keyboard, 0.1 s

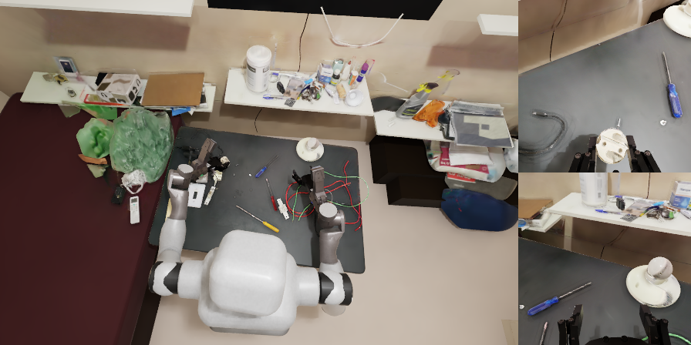R 213 1067 427, -24 42 87, 97 3 26, 70. L -148 1151 505, 56 64 52, 76 -16 -63, 35. Camera 1238, 2 93 36, 100 -2 0

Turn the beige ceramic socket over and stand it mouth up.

R> a7 r4 s3 i2 q3 j1 L> d5 r8 s5 k2 l4 x35
